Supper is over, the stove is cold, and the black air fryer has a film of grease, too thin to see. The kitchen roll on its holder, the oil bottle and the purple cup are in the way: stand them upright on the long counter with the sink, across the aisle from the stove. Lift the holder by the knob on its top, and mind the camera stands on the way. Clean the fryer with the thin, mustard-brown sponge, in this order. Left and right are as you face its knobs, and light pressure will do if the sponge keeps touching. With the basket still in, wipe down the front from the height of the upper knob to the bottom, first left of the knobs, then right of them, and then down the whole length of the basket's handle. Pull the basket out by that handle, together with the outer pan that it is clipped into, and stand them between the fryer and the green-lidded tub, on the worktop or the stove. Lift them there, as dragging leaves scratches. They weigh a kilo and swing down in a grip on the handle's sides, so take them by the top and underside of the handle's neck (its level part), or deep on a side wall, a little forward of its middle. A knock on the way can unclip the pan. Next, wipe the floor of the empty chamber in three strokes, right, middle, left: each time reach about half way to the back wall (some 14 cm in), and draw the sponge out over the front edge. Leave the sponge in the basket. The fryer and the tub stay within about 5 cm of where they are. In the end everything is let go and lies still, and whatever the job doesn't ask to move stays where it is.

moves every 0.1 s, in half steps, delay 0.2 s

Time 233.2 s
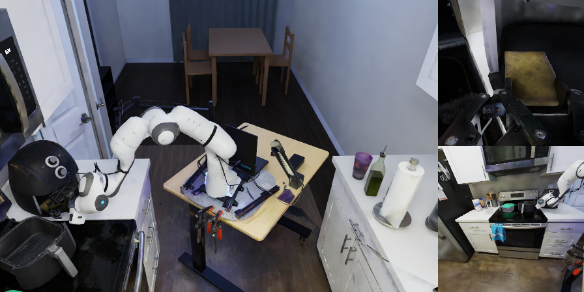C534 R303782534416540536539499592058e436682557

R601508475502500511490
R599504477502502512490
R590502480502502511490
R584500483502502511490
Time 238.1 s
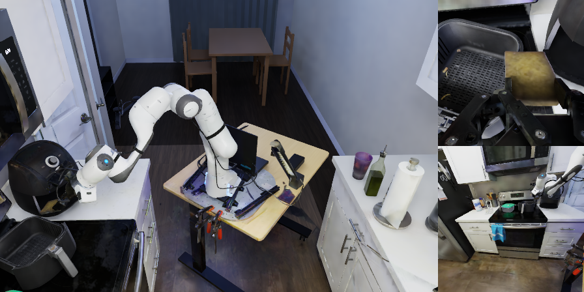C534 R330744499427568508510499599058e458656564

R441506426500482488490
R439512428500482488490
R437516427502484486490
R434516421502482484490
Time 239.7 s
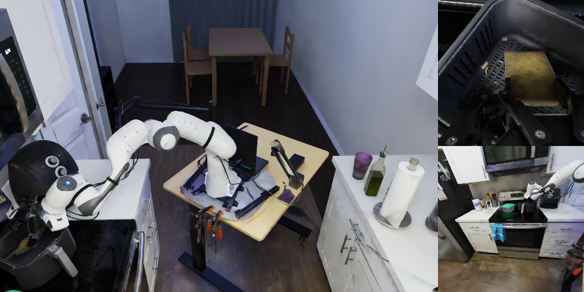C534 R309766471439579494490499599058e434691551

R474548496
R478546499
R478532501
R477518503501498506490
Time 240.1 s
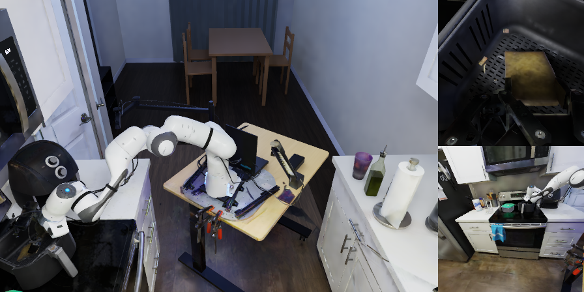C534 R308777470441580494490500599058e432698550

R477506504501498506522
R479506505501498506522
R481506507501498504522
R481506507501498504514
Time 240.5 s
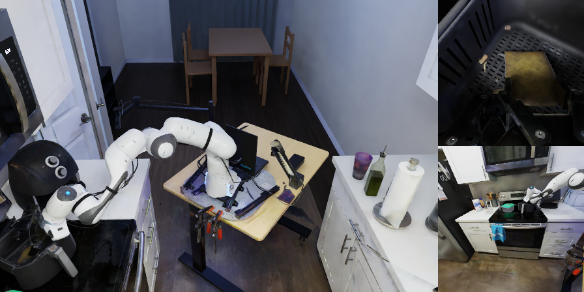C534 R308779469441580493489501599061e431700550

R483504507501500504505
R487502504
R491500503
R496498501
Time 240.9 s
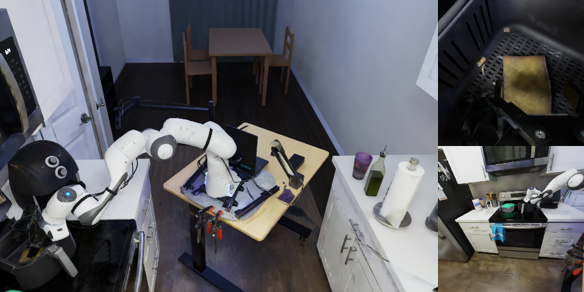C534 R306780470439579493489500599080e431702550

hold
hold
hold
R504500501
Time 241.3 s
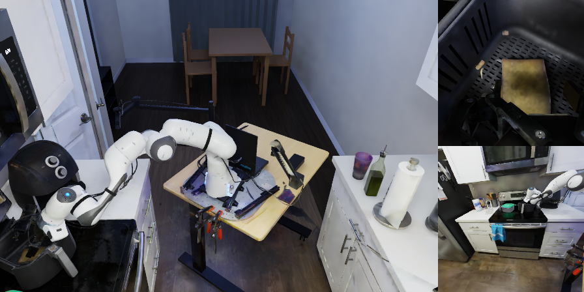C534 R305780470439579493489500599080e431703549

R512480502
R518458503
R530428505
R541406507
R555394513
R564392520503500494500
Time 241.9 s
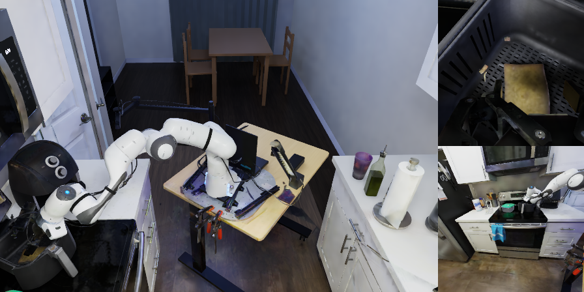C534 R305774469437578492488500599080e431700550

R577388526503502492500
R588382532505502493500
R596378533506504491500
R602374536506504491500
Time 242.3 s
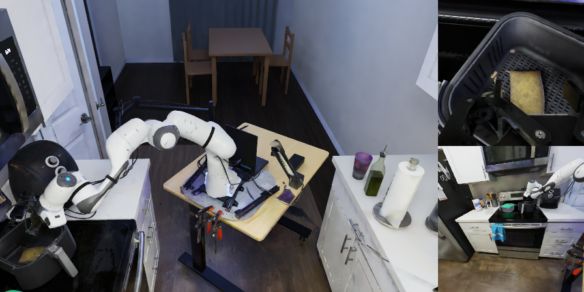C534 R308760467436576490487502599080e434690552

R588414534506504491500
R570458533504504490500
R552496530504504488500
R540516527502504488500
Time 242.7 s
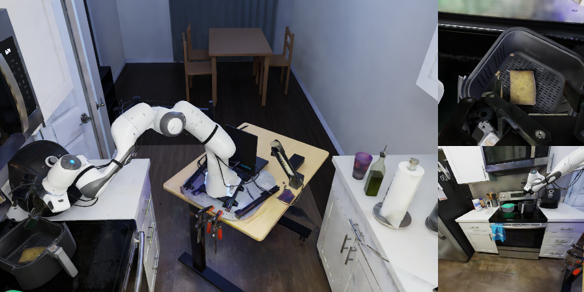C534 R315740468435576491487501599080e441676556

R533518521502504488500
R530512517500504490500
R526504512501502492500
R521500509
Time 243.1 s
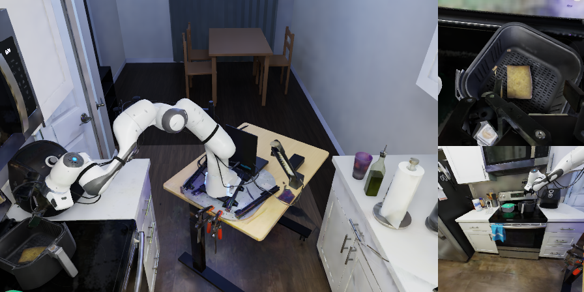C534 R319739471437577492488500599080e443672558

R513500506
R506500503
hold
R496502499
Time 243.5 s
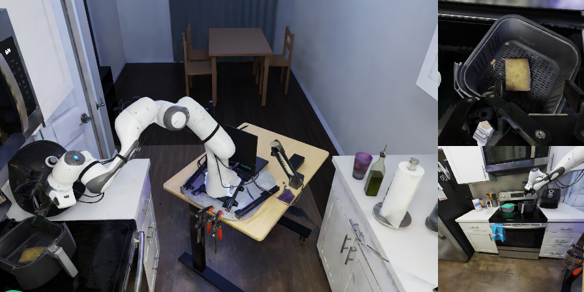C534 R322739472439579493489500599080e444670559

R494502497
R494502497
R495500495
R495500495
R495500495
R495500495
R495500495
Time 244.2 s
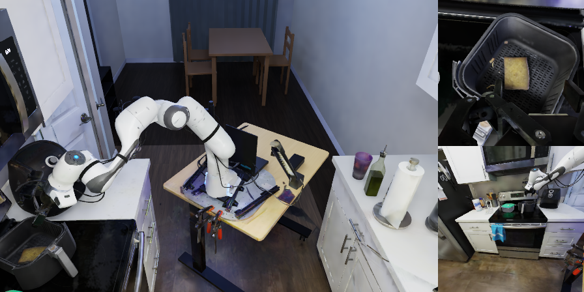C534 R323739473439579493489500599080e445669559

R495500495
R495500495
R495500495
R495500495
R497502495
R497502495
hold
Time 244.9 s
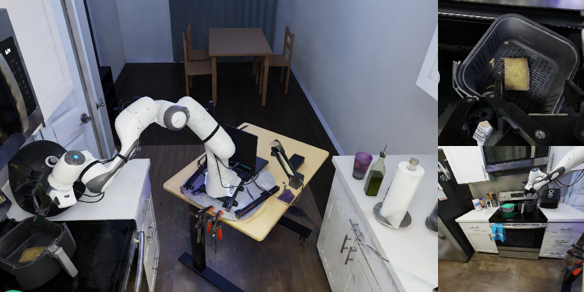C534 R322739472439579493488499599080e445670559

hold
hold
hold
hold
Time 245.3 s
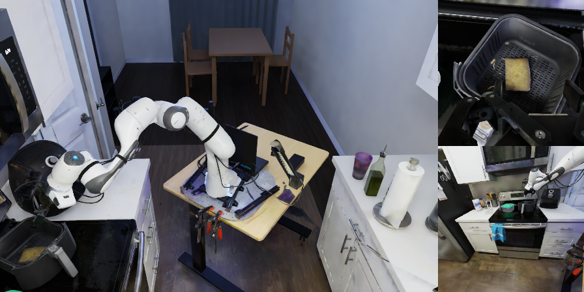C534 R322739472439579493488500599080e444670559

done
